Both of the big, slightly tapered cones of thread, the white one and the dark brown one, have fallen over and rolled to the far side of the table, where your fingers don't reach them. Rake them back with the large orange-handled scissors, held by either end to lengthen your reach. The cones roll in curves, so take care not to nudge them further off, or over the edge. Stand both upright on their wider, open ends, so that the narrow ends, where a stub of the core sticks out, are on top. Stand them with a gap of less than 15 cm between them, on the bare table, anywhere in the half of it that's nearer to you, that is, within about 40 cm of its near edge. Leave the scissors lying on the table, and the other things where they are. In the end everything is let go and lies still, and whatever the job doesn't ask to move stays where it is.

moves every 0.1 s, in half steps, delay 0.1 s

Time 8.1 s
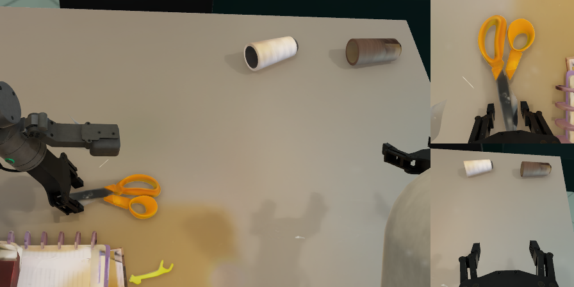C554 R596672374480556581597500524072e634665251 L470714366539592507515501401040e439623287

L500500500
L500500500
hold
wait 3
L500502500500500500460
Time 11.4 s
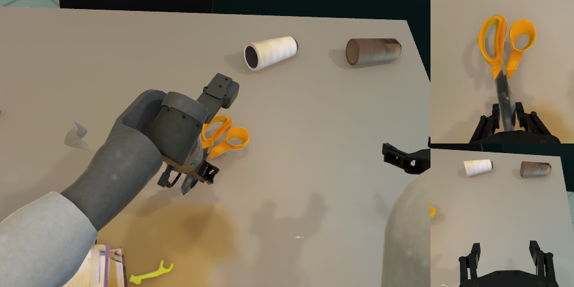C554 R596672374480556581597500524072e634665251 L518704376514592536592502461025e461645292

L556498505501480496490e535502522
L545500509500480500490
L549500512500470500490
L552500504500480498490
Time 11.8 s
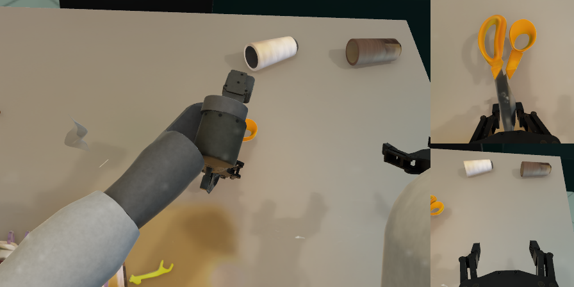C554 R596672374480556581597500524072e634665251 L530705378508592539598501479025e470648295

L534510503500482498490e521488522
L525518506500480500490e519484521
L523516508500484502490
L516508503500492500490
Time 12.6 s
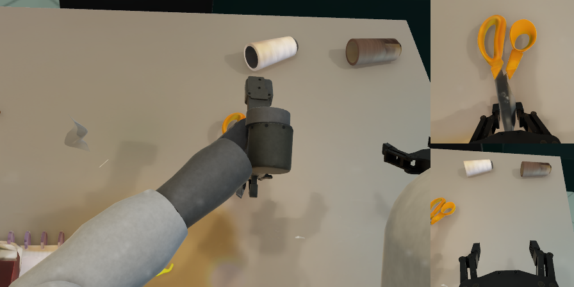C554 R596672374480556581597500524072e634665251 L537710379502592539600500497025e480648299

L502510502500496500490
L502508502500494500490
L506508501
L504510501500496500490
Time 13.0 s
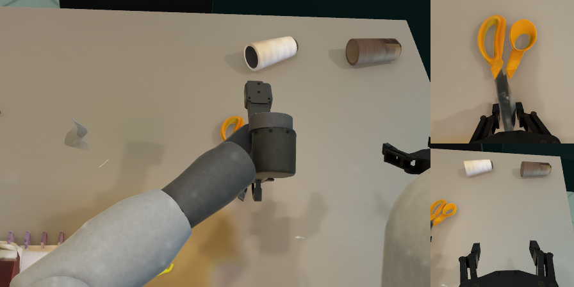C554 R596672374480556581597500524072e634665251 L538712379500592539600500500025e481647299

L502506502
L502502500500498500517e496488510
L502500500500498500517e494488509
L497498504500500500515
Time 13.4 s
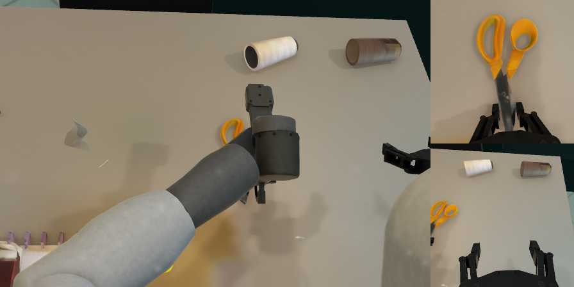C554 R596672374480556581597500524072e634665251 L539713379500592539600500502038e481647300

hold
hold
hold
hold
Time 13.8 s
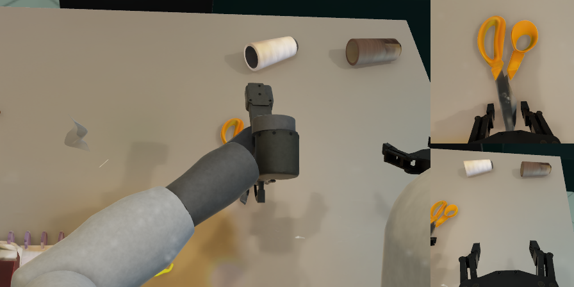C554 R596672374480556581597500524072e633665251 L538713379500592539600499502041e481646300

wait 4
R478512500500502500473 L497470495502502500500
R455522501502506500473 L493442491504504501500
R445526499502506502482 L497432495506506499500
R443526499500504502500 L475448492509510497500
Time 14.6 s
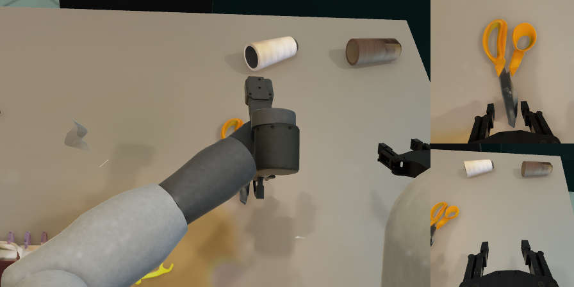C554 R590675375483555582598500520046e628666251 L537705378501591541600500500041e475645300

R443530499500506500500e469508501 L450460486511514498500e418480481
R445524499e475506502 L444470483509512497500e416476478
R446526497502504502500 L444472483510512500500
R449524502502506500500 L440476480511514498500
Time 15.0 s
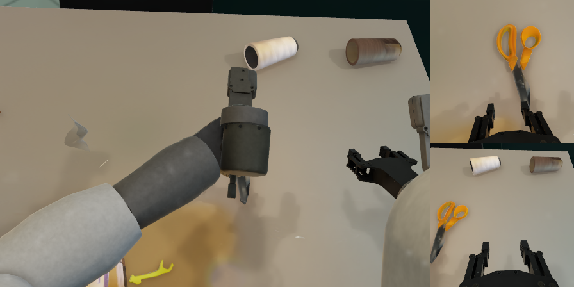C554 R580680375487554583599500516046e622668250 L527698375506588546600498491041e462641295

R446530497500504502500 L434480479511514498500
R445526499502504502500 L433478479511514498500
R447526500500506500500e476504510 L433476479511514498500
R445526499500506500500e479504517 L433476479510514500500
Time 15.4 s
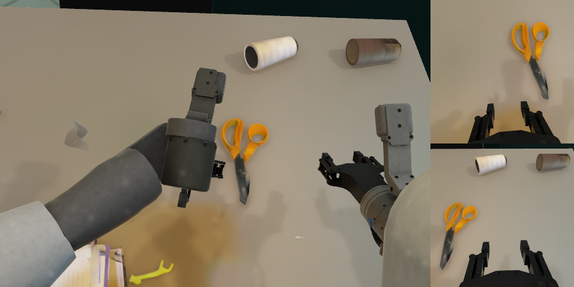C554 R570686375490553584599500511046e615669251 L514694372513584552598496481041e447637285

R445524501502504500500 L433476479510514500500
R443528499502504500500 L433478479510514500500
R447528500500506500500 L431478479508514499500
R447530500500504500500e480502521 L433478477509514497500
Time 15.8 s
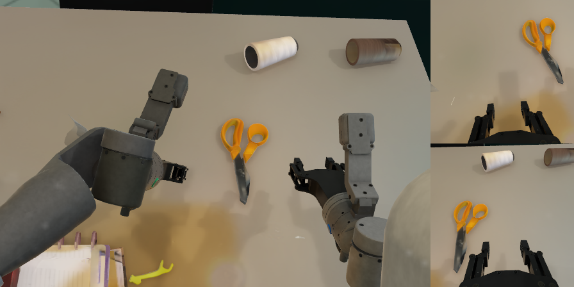C554 R560691375494552585600500507046e610670253 L501689368520580556595497470041e434629273

R449530502502504500500e489500529 L431478479511512498500
R451532502502504498500 L431480479510512500500
R451534500500504500500 L431480479510512500500
R452534498500504500500e483498528 L431478479510512500500
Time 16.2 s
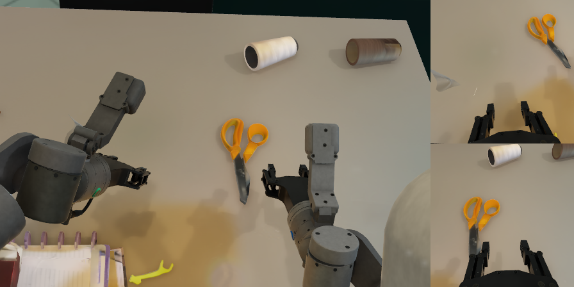C554 R550697375497551586600500504046e606670257 L487685364527575560592497461041e427618261

R460532500502504500500e493498533 L436480480508512499500
R473520502 L460490485504508501500
R480520501500502498500 L463494490504504501500
R478518500 L467492489504506499500
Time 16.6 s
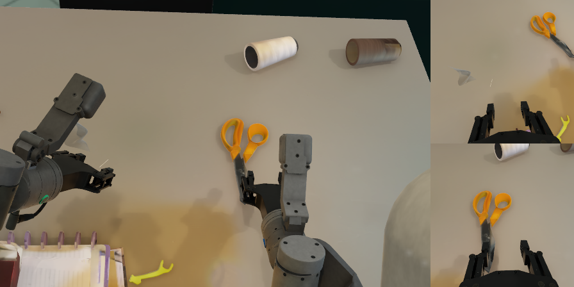C554 R545702375499550586600500501046e603670261 L478681361532572561589498455041e423610252

R476516500500502500500e503496533 L463494490504506501500
R484512501e512496538 L471496491
R489506506 L477498492502504500500
R489508502 L483498493
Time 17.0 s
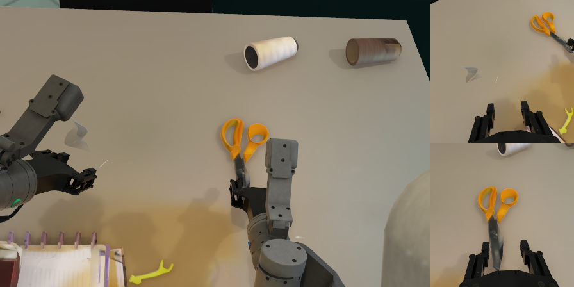C554 R541705375500550586600500500046e603669265 L472679360535570562587499451041e423606248

R492508501500502500500 L485500495
R490504500e508496526 L488500496502502500500
R492504501e513496531 L488500496
R495502505 L487502494
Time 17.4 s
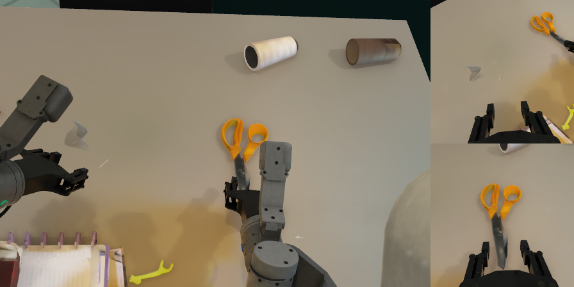C554 R539707375501551586600500499046e603669268 L470679359536569562587500450041e423604246

R494506501 L488500496500502500500
R496504499 L492500497
Re504498513 L496502497
Re506498513
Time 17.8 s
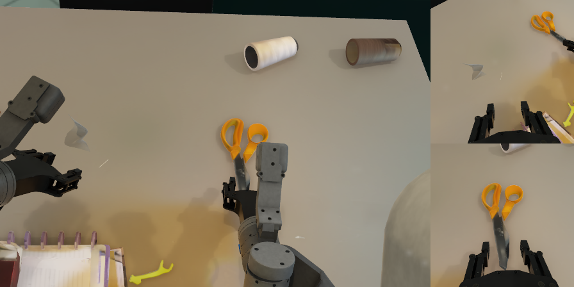C554 R538707375501551586600500499046e603668270 L468678359537569562586500450041e423603246

R501498504
hold
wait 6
R498508502500502500500
R497514504
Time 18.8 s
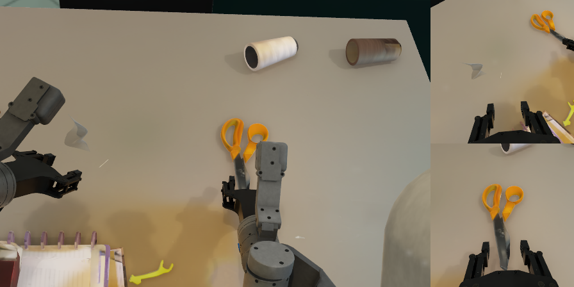C554 R539708375501550586600500499046e603668271 L469679358537569562586500450041e423603246

R493516505
R491514507
R493514503e501494520
R496514501e505494521
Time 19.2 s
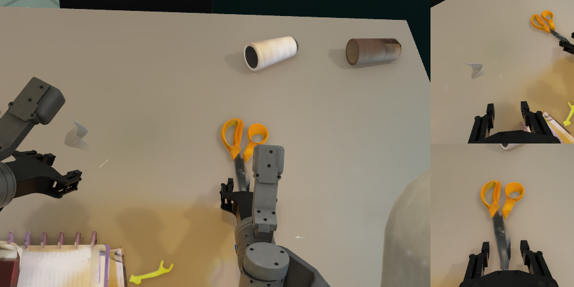C554 R538712376501551586600501498046e603668273 L469679358537569562586500450041e423603246

R500512502
R498510500
R498506500500500500460
R498504500500500500460
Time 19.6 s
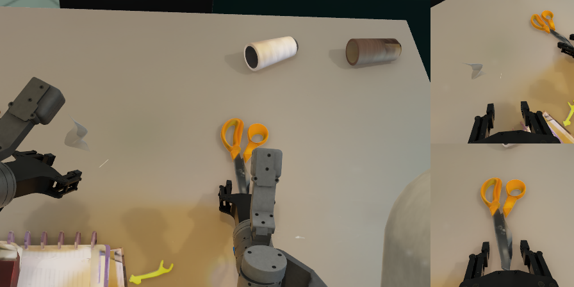C554 R538713377502550587600500498034e603667275 L469679358537569562586500450041e423603246

R498504498500500500466
R498502498500500500482
R498502498500500500482
R498502498500500500482
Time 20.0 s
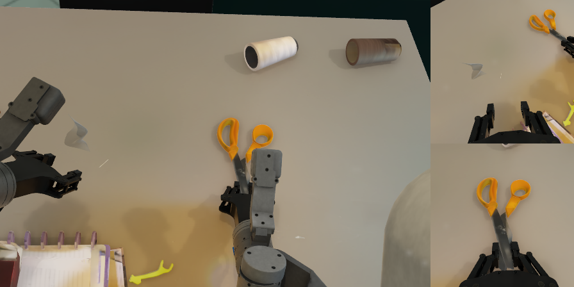C554 R538713377502550587600500498018e604667276 L469679358537569562586500450041e423603246

R499468506500494486490
R500434514500486474490
R521418534504484472490e536486542
R543426546506484475490e550484545
R557444548506488477490
